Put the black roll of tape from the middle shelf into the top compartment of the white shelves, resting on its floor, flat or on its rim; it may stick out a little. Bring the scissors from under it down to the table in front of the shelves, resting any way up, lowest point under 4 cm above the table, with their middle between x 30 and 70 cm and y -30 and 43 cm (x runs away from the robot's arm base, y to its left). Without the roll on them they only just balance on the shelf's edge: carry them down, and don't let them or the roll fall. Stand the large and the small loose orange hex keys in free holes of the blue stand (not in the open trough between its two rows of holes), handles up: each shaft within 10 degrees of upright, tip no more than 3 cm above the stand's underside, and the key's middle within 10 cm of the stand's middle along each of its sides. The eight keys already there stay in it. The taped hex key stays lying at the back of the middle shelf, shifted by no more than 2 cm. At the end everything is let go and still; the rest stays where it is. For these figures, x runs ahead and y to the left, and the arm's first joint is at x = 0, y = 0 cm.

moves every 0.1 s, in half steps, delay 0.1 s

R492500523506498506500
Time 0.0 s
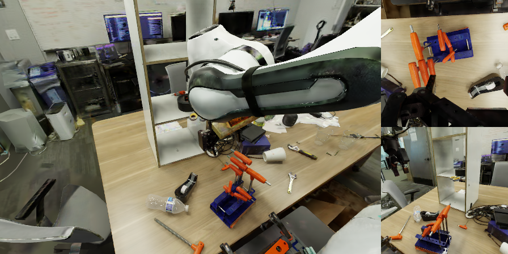C536 R532602363526596504413525457082e593513271

R484500548510498510500
R475500574518496515500
R475502593521496516500
R476504599522494518500
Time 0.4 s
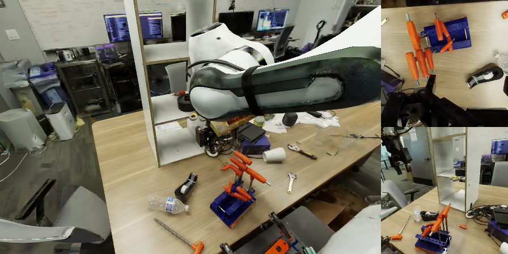C536 R529601369520597510412523457082e593512272

R475504602522494518495
R476502603522494518495
R474502604522492518500
R483502579516494512500
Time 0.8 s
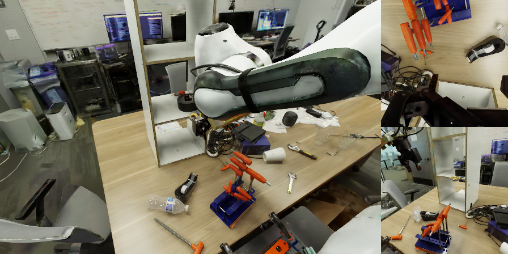C536 R524601383510597521411518459077e591511276

R483500579517494513500
R477498585520492514500
R475496597523492517500
R484500576518492511500
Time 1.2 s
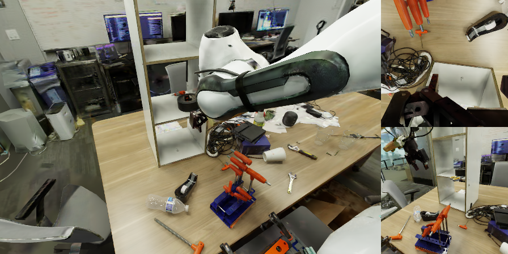C536 R520602394501595530410514459077e589511280

R483502579518494511500
R478500586519492512500
R473496598522492515500
R481498580516494512500
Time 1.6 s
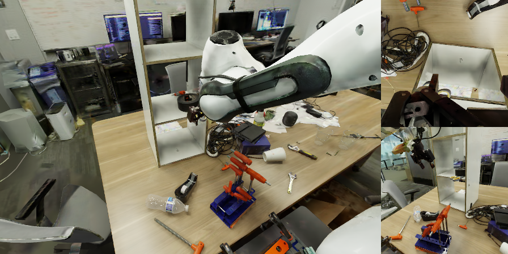C536 R516601406492591540410511458077e587510286

R480500583516494512494
R476498587519492512494
R471496599522492515495
R479500581518494511500
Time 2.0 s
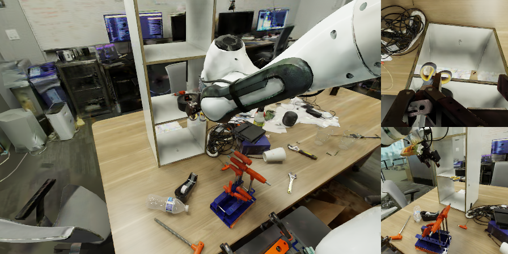C536 R513601416485587547410508457071e585510292

R479502584518494511500
R475500590520494514500
R471496599523494517500
R478500579518494511500
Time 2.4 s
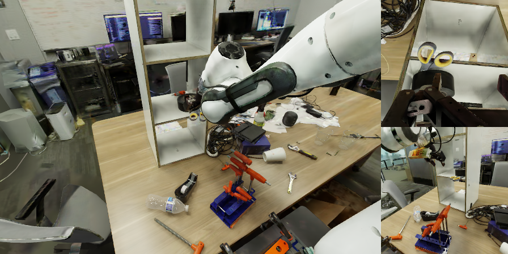C536 R510601427478581554410505456071e582511300

R478502582518494511500
R476498578517496513500
R476496578517496513500
R479498572516498512500
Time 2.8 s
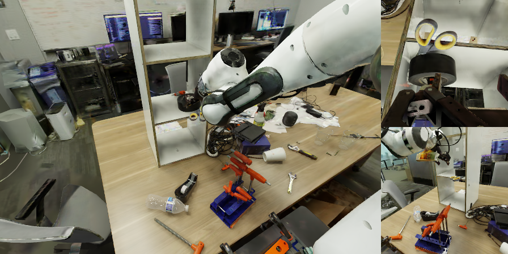C536 R506601439470574561412503454071e579513310

R483500558512498509500
R484500548509498508495
R483498539508498509495
R486496536508498507500
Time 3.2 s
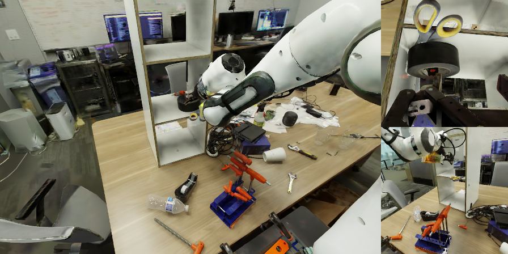C536 R504602445467570564412502453068e578515316

R491496533508500507500
R493496532507500505500
R491498528506500506500
R488498528506498506500
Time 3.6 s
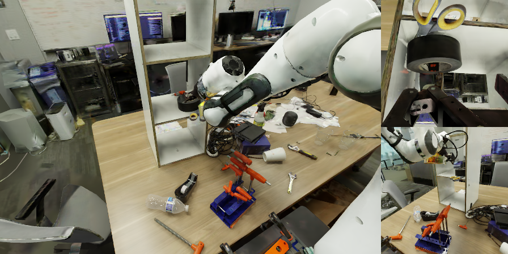C536 R503601449465567566412501453066e577517319

R490498522505498504500
R492498518
R495496512
R496496509
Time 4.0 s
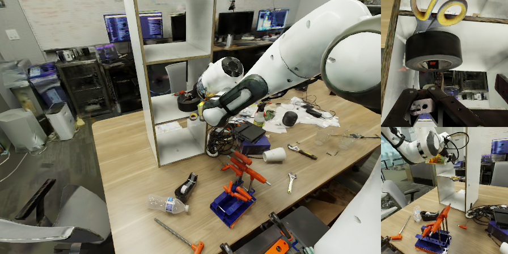C536 R502602451464566566412500452066e576518321

R497496506
R497496506
R499498505
R498500504
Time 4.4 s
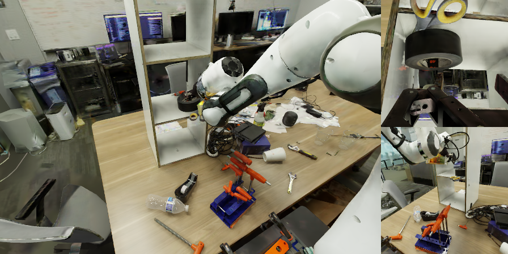C536 R502601451464565567412500452066e576518322

hold
hold
hold
hold
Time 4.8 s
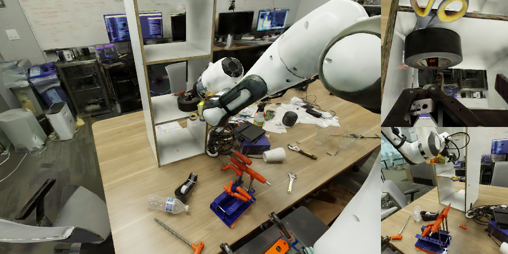C536 R502601452463565567412500452066e576518323

hold
R491506517
R481514536501502502500
R468526557
R458534575504502502500
R463530565
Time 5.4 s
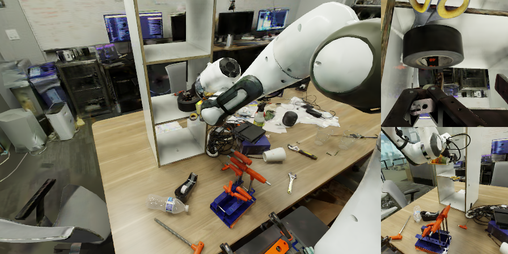C536 R500602456463564567412500452066e574520326

R460532571
R459532577
R465522564503500501500
R466528565503500501500
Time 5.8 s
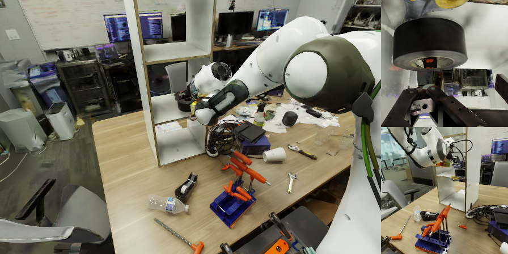C536 R495607465463563568412499452066e569527334

R466530561
R470526549
R473530541502500499500
R478532533
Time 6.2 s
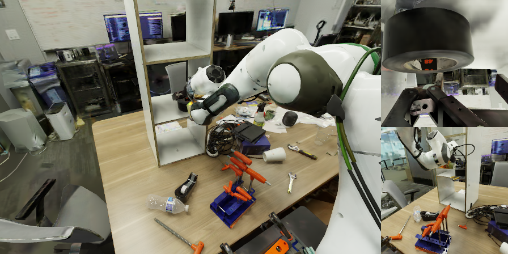C536 R491611473462562569412499452066e566533341

R481528527
R485526522
R488522519
R490520515
